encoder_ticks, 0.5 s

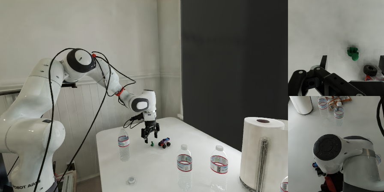R joints 59 37 -38 -111 31 137 76, 565 246 45, -1 0 -100, 95 32 -1, 87. Camera 199 -548 521, 38 91 -19, 92 -40 -6
2725,2463,1616,786,2399,3601,2908,87

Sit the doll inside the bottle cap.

2714,2480,1629,797,2404,3612,2898,88
